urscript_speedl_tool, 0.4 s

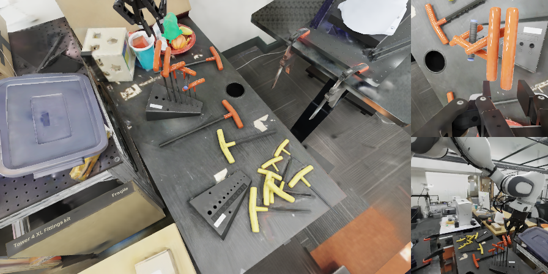R -133 400 518, 25 96 -8, -97 25 -1, 34. Camera 706, 0 89 45, 100 0 0

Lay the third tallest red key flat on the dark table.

speedl(in_tool([0.001, 0.001, 0.000, 0.00, 0.00, -0.01]), a=5)
rq_move(158)
